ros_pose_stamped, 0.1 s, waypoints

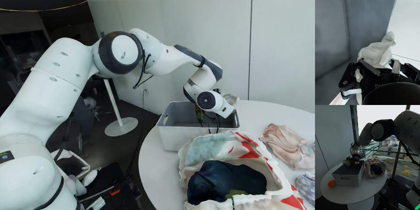R 822 195 146, 74 49 -46, 29 38 88, 87. Camera 188 -392 556, 36 85 -40, 87 -46 -20
pose: {position: {x: 0.8220, y: 0.1945, z: 0.1464}, orientation: {x: 0.344, y: 0.782, z: 0.437, w: 0.281}}
gripper: {position: 0.0873}

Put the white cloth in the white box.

pose: {position: {x: 0.8280, y: 0.1898, z: 0.1241}, orientation: {x: 0.365, y: 0.799, z: 0.403, w: 0.259}}
gripper: {position: 0.0880}
